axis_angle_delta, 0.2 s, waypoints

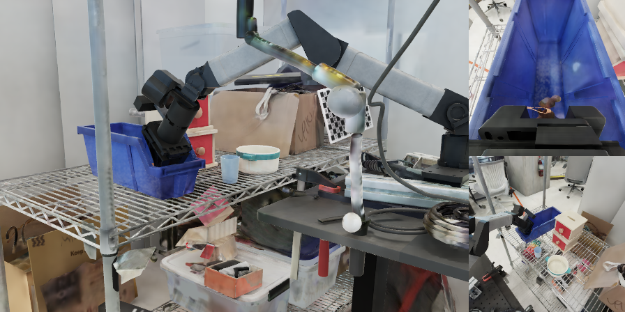R 553 273 41, 66 -2 -76, -3 -100 0, 21. Camera -223 885 283, 66 -73 -20, -74 -67 0

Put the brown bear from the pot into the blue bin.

position: 0.6 -0.6 -0.7; rotation: -0.30 0.80 -0.52 0.8; gripper: 0.5
